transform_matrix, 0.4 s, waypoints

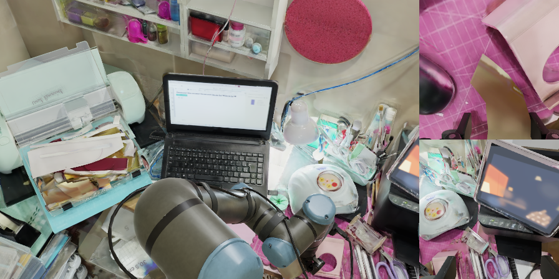R 377 -339 422, 47 0 -88, -2 -100 -1, 87. L 301 -75 25, 0 0 -100, -54 -84 0, 63. Camera -229 50 1174, 62 16 -77, 24 -97 0
right matrix: 0.883 -0.019 0.468 0.377 -0.023 -1.000 0.002 -0.339 0.468 -0.013 -0.884 0.422; gripper: 0.087
left matrix: 0.839 -0.544 0.001 0.301 -0.544 -0.839 -0.003 -0.075 0.003 0.002 -1.000 0.025; gripper: 0.063

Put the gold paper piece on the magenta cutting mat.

left matrix: 0.839 -0.545 0.000 0.301 -0.545 -0.839 -0.002 -0.075 0.002 0.002 -1.000 0.013; gripper: 0.076
